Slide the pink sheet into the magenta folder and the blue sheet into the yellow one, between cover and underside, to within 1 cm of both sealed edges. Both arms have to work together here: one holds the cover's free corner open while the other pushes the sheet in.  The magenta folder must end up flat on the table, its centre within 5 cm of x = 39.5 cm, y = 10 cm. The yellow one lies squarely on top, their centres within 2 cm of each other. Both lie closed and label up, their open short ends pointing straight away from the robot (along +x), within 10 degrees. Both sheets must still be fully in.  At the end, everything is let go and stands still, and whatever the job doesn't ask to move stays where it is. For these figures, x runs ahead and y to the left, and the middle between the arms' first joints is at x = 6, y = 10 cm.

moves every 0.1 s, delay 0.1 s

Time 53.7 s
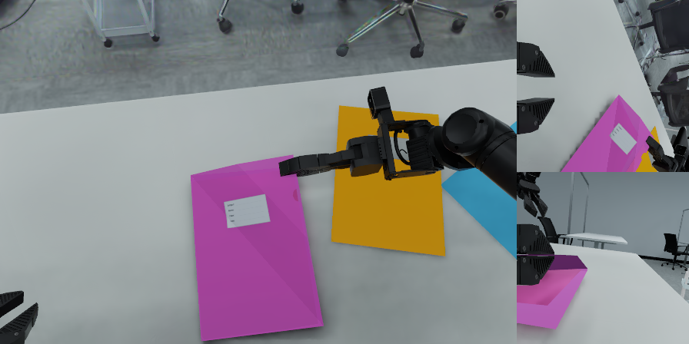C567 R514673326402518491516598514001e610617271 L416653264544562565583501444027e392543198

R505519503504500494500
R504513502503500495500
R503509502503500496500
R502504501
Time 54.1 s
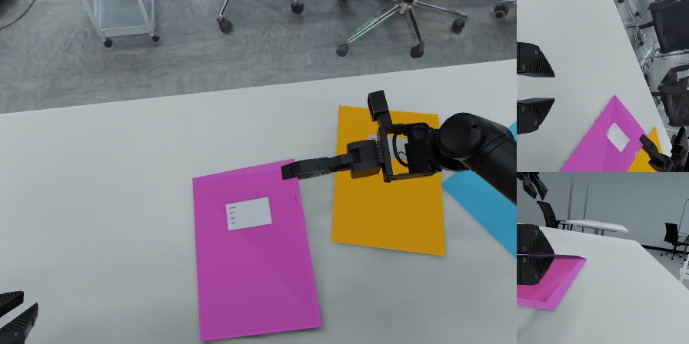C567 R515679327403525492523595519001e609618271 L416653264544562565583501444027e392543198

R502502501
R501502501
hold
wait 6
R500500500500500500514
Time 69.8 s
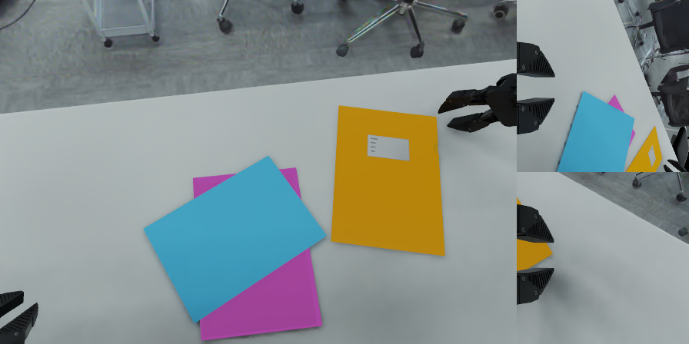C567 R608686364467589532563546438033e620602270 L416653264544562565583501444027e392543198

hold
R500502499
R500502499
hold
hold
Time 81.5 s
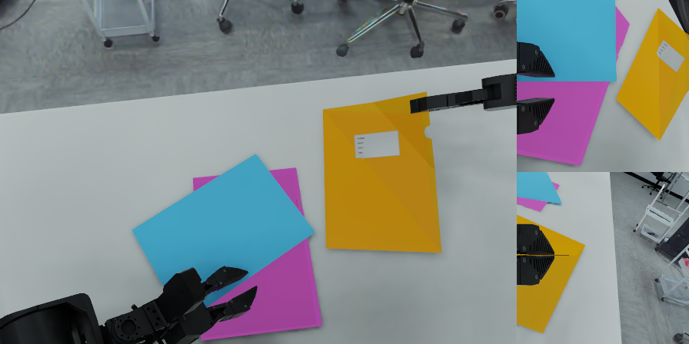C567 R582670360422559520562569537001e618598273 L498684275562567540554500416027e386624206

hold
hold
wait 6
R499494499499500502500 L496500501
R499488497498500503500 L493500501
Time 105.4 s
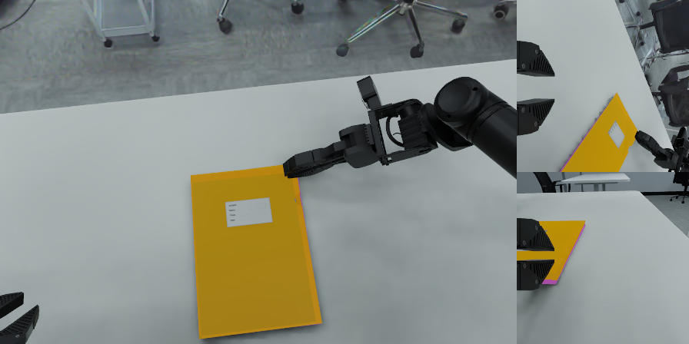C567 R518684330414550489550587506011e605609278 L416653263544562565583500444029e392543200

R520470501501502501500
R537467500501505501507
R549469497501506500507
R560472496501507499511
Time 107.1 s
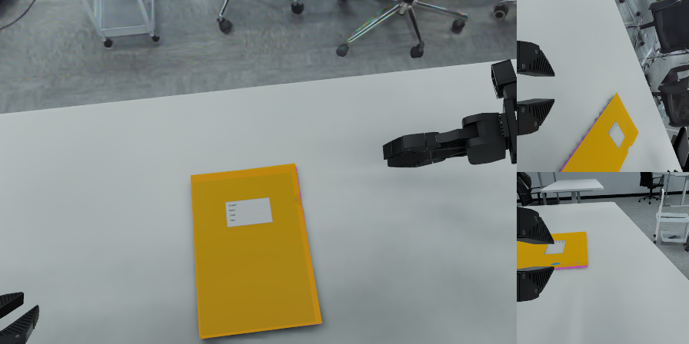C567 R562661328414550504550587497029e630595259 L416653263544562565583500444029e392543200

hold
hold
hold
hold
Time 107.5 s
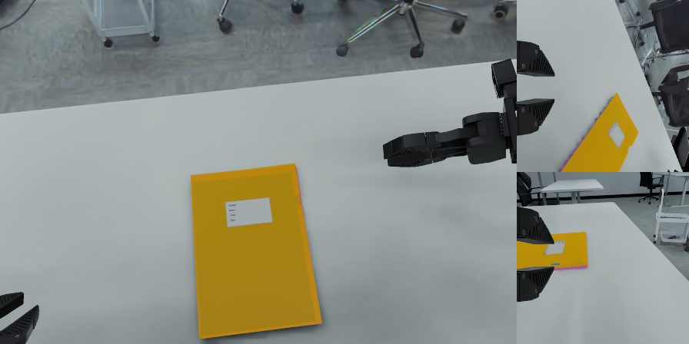C567 R562661328413550504550587498029e630595259 L416653263544562565583500444029e392543200

hold
hold
hold
hold
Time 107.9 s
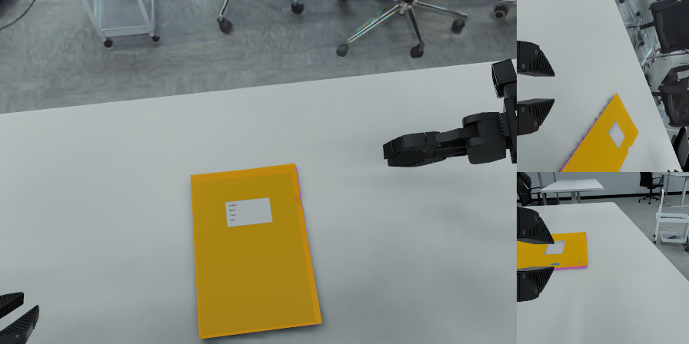C567 R562661328413550504550587498029e630595259 L416653263544562565583500444029e392543200

hold
hold
hold
hold
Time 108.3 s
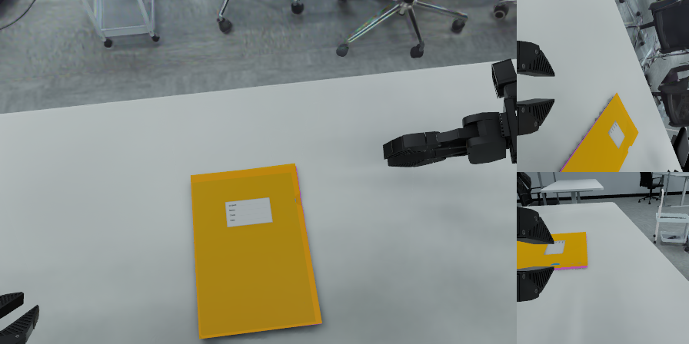C567 R562661328413550504550587498029e630595259 L416653263544562565583500444029e392543200

done
